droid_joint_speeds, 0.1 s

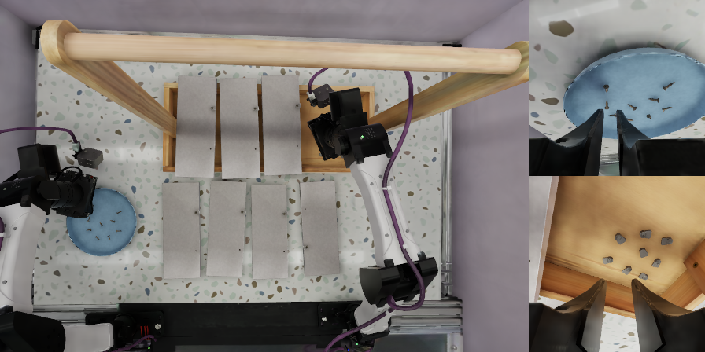R joints 9 130 116 -63 -1 -15, 458 -232 73, 21 6 -98, 41 -91 4, 26. L joints 11 113 82 -61 0 25, 313 382 46, -5 -1 -100, -24 -97 2, 15. Camera 378 -20 900, 1 -6 -100, -2 -100 5

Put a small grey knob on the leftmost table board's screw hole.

[0.00, 0.02, -0.09, 0.13, -0.01, -0.01, 0.70, 0.00, 0.01, -0.05, 0.06, 0.00, 0.01, 0.83]
